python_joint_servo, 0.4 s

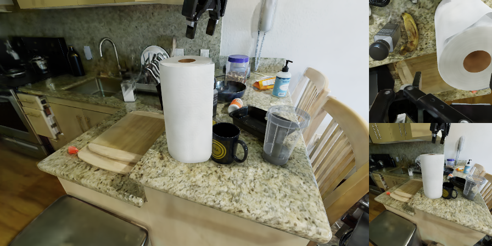R joints 5 13 19 -75 -5 102 6, 639 235 333, 24 7 -97, -27 96 0, 88. Camera 263 572 384, 69 -51 -52, -61 -79 -3
arm.servo_j([0.079, 0.223, 0.328, -1.309, -0.092, 1.782, 0.110])
arm.gripper.move(0.088)

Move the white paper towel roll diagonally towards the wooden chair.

finish()
